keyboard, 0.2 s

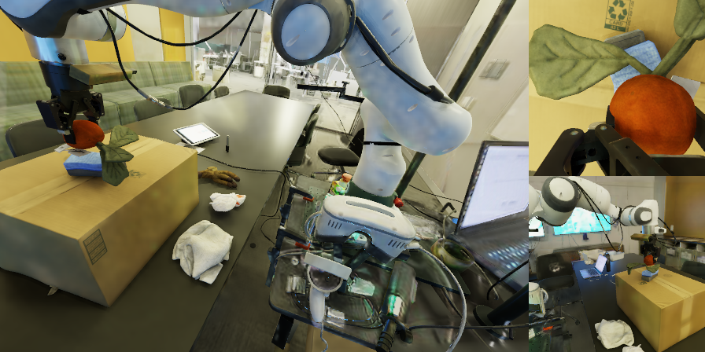R -424 252 493, -3 100 -1, -8 -1 -100, 65. Camera 625, 8 52 85, 99 -15 0

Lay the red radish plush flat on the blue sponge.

> r1 s1 x41
